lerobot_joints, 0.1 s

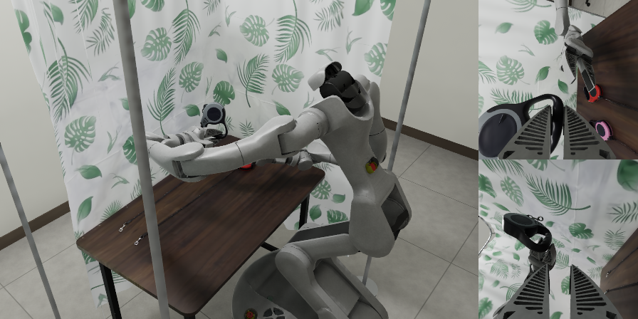R joints -76 -6 7 -105 69 -46 47, 423 -17 219, 61 74 29, 35 7 -93, 39. L joints -23 57 87 -77 34 -68 11, 479 8 281, -2 -94 -33, -3 33 -94, 22. Camera -562 1275 1283, 49 -66 -56, -81 -59 0
{"right_j1.pos": -76.1, "right_j2.pos": -6.3, "right_j3.pos": 7.3, "right_j4.pos": -104.5, "right_j5.pos": 68.6, "right_j6.pos": -45.6, "right_j7.pos": 46.8, "right_grip.pos": 33, "left_j1.pos": -22.8, "left_j2.pos": 57.4, "left_j3.pos": 86.6, "left_j4.pos": -77.3, "left_j5.pos": 34.3, "left_j6.pos": -67.6, "left_j7.pos": 10.9, "left_grip.pos": 19}

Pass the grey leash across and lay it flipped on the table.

{"right_j1.pos": -70.7, "right_j2.pos": -6.8, "right_j3.pos": 4.9, "right_j4.pos": -97.5, "right_j5.pos": 68.9, "right_j6.pos": -46.4, "right_j7.pos": 52.3, "right_grip.pos": 33, "left_j1.pos": -19.8, "left_j2.pos": 57.7, "left_j3.pos": 79.9, "left_j4.pos": -73.5, "left_j5.pos": 53.4, "left_j6.pos": -74.6, "left_j7.pos": 27.6, "left_grip.pos": 0}
